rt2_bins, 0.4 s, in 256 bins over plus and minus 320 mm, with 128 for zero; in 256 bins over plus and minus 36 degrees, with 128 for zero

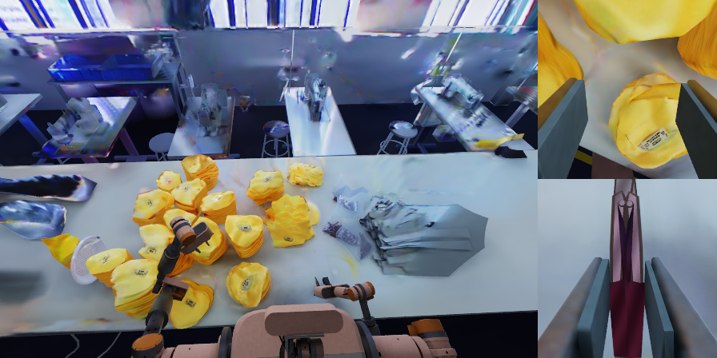R 326 -204 68, 36 23 -90, 16 -97 -18, 15. L 449 351 321, 16 -9 -98, 58 -80 17, 42. Camera -68 76 1349, 67 -3 -74, -4 -100 0

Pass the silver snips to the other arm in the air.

0 133 188 162 116 116 207 255 128 128 128 128 128 128 119
